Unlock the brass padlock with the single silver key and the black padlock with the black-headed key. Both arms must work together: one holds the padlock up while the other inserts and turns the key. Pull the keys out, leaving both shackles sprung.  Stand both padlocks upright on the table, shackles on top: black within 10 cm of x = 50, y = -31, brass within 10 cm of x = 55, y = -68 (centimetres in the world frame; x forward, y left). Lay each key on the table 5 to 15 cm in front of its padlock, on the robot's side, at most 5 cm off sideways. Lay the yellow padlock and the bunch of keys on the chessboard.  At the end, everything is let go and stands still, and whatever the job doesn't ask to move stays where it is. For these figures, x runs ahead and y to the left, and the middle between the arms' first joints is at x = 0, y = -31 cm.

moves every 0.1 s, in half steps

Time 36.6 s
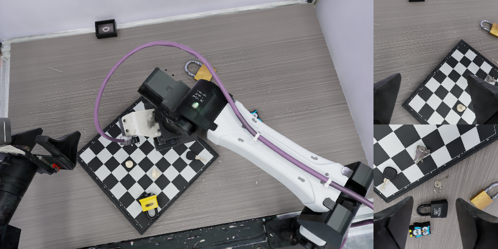C574 R494653295465593509476482595058 L430628284513533593598483493087

R521492562490548556500
R518498558492548556500
R514506555494546557500
R507510553496544557500
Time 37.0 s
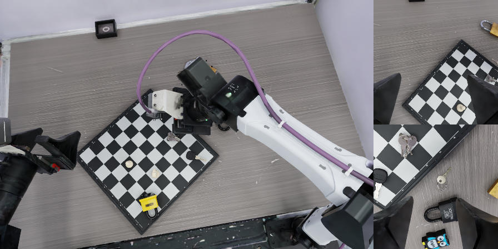C574 R504662301454588511502489599058 L430628284513533593598483493087

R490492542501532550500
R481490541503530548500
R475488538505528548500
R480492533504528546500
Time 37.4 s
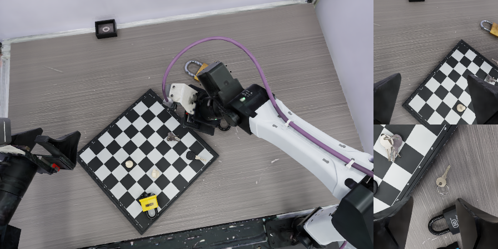C574 R507670303446583515519495598058 L430628284513533593598483493087

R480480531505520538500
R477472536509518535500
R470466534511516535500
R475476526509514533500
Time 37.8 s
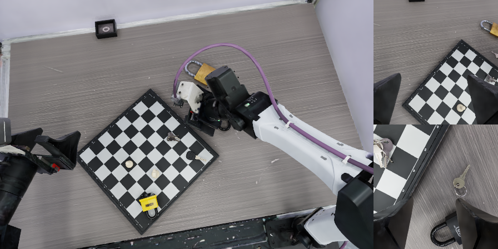C574 R508675305441578518528499596058 L430628284513533593598483493087

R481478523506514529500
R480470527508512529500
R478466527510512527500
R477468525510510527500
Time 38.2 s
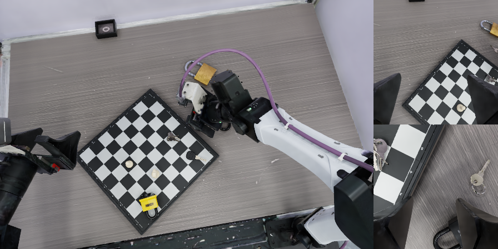C574 R508678305438576521533501594058 L430628284513533593598483493087

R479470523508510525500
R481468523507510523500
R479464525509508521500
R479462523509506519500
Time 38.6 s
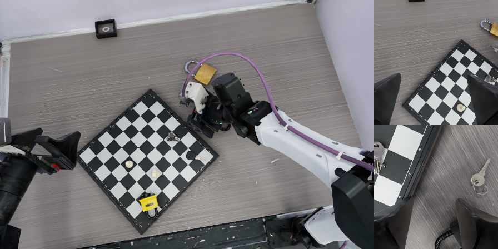C574 R508679305436574522536503593058 L430628284513533593598483493087

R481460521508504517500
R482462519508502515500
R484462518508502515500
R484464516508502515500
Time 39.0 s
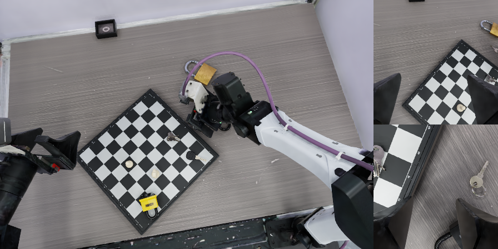C574 R508679306435572523537503593058 L430628284513533593598483493087

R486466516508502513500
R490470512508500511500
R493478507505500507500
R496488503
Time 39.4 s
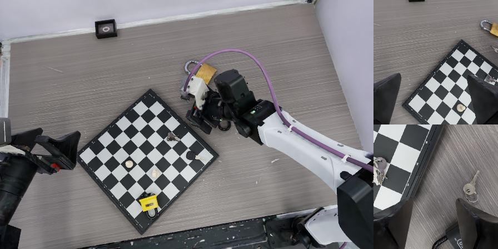C574 R506674308431567526537502593058 L430628284513533593598483493087

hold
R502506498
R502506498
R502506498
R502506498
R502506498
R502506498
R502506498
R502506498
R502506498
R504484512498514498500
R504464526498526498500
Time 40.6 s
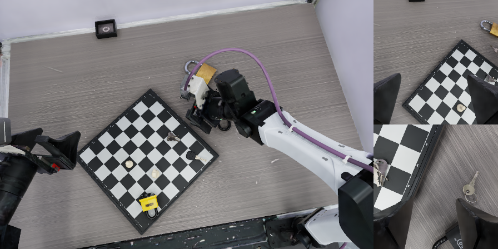C574 R506674308431568527539503592058 L430628284513533593598483493087

R503458550500540498500
R500448575504546499500
R497454567506538501500
R499478567504536499500
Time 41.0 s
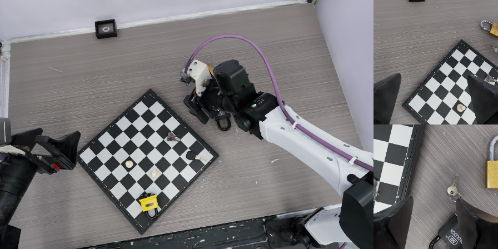C574 R506668315437567539554502584058 L430628284513533593598483493087

R502506558499534496500
R502516560497534496500
R501512550500526498500
R502508542502524500500
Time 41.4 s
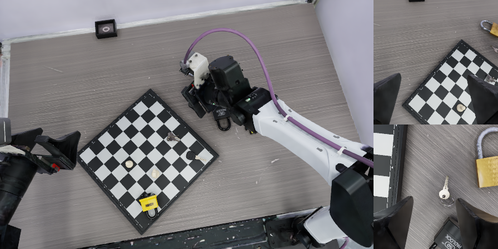C574 R506670320442569544563503578058 L430628284513533593598483493087

R499506536504520499500
R495508537506520501500
R493510539506520501500
R493506539508518503500
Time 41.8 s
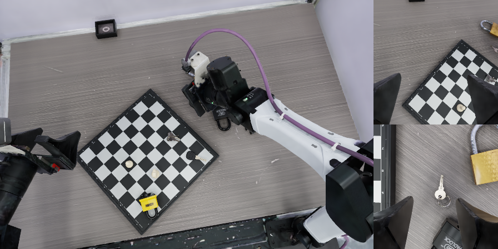C574 R507674322447571547569504572058 L430628284513533593598483493087

R493506539508518503500
R491504538508518503500
R493504533508514501500
R492500527506510501500
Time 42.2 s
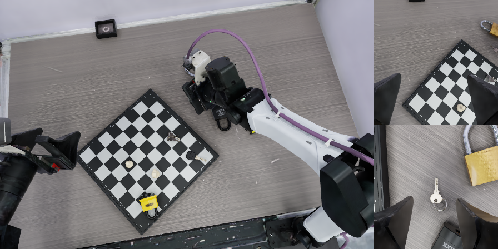C574 R508675324450570550573503568058 L430628284513533593598483493087

R491494523508506501500
R489490524508506503500
R489490522508504503500
R489492522508504501500
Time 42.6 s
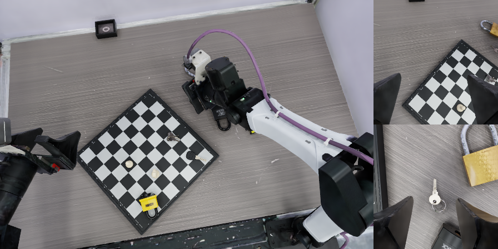C574 R508676325451570552574503567058 L430628284513533593598483493087

R488492518506504501500
R490492514
R493494507
R496496503
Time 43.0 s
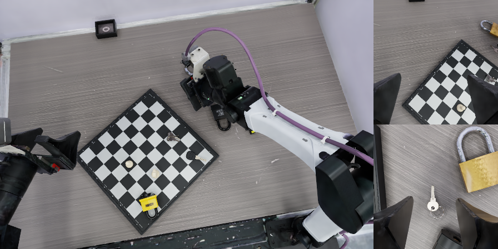C574 R507675327451568554575502566058 L430628284513533593598483493087

hold
hold
hold
R499520496500498500472
R499536494500500500472
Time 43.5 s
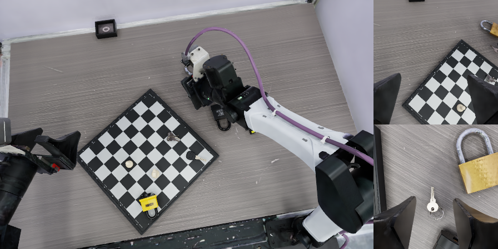C574 R506675328451568555576501566041 L430628284513533593598483493087

R499548492500500500479
R502552488
R506552485
R507542489
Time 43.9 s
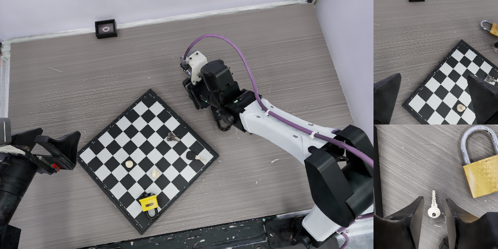C574 R505680328451567555575501566030 L430628284513533593598483493087

R507538489
R509536489
R510534486
R510534486
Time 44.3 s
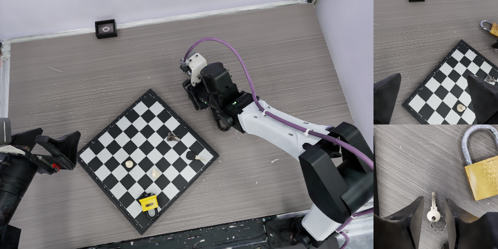C574 R505682328450566556575501566030 L430628284513533593598483493087

R510536486
R510534486495500497500
R512532484495500497500
R512526484494500497500
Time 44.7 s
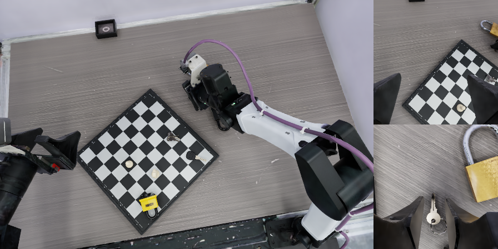C574 R505684328450566556576501566030 L430628284513533593598483493087

R512522484495500497500
R512520484495500497500
R512520484495500497500
R510518486495500497500
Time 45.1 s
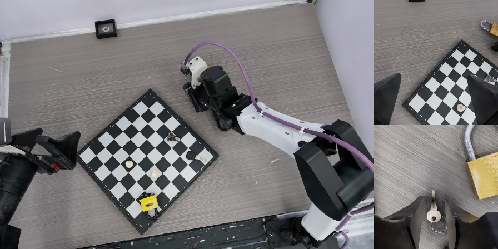C574 R506686327451567555576502565030 L430628284513533593598483493087

R507510491
R502504498
R502502498
R502502498
hold
R502502498
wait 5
R502506498
R502510498
R502510498
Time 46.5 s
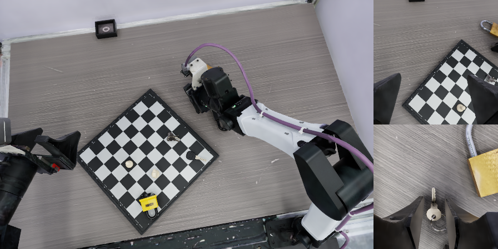C574 R506686327451567555576501565030 L430628284513533593598483493087

R502510498
R501510496
R501510496
R501510496
R501510496
R501510496
R501510496
R501510496
R501508496
R501508496
R501508496
R502508498
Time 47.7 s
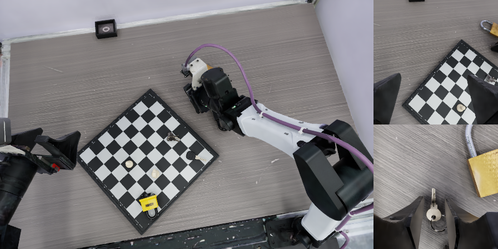C574 R506686327451567556576501565030 L430628284513533593598483493087

R502508498498498498470
R502508498498498498470
R501508494496498499481
R503508494
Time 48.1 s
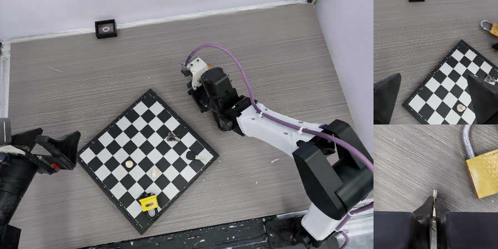C574 R506686327451567557576500565004 L430628284513533593598483493087

R501508492
R501508494
R501508494
R503508494
R501508494
R501508494
R501508494
R501508494
R501508494
R501508494
R501508494
R501508494
R501508494
R501508494
R501508494
R497498492496510499496
R491486493496522499496
R489484493496536499496
R487482494496546499496
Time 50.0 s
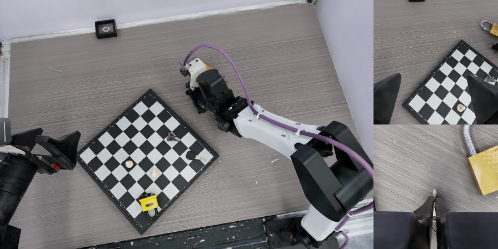C574 R505686326455568558580501560004 L430628284513533593598483493087

R488480500500554500496
R493478509502560500496
R496476513504562501496
R496476515504564501496
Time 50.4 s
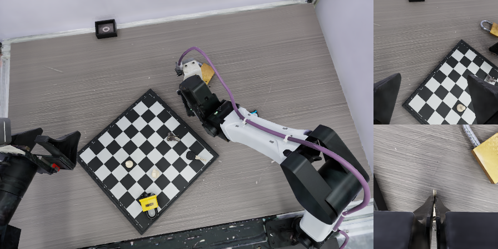C574 R502686324469570564591501542004 L430628284513533593598483493087

R496480515506552501496
R496484515506542501496
R498486514508532501497
R502486514506522501497
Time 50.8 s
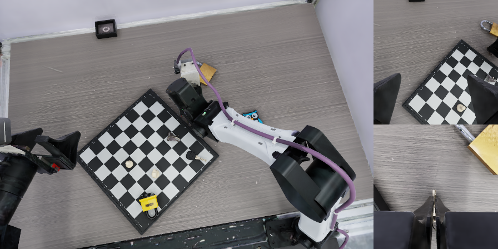C574 R500686324484570569597500523004 L430628284513533593598483493087

R502486514506516501497
R502486512506510503497
R502486512506508501497
R502486512506508501497
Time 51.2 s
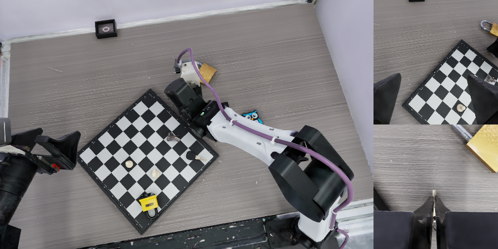C574 R500686324485570570598500520004 L430628284513533593598483493087

R502486512506506501497
R502486512506506501497
R502486512506504501497
R502486512506504501497
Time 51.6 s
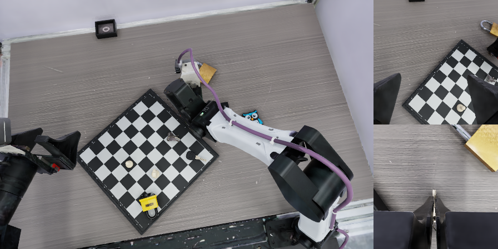C574 R500686324486570570598500519004 L430628284513533593598483493087

R502488512506502501496
R499488510
R499488510
R497488508
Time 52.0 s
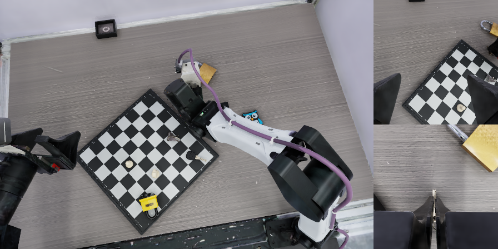C574 R501686325488569571598500518004 L430628284513533593598483493087

R497488508
R495488507
R495488507
R493488505
R493490505
R493490505
R495490505
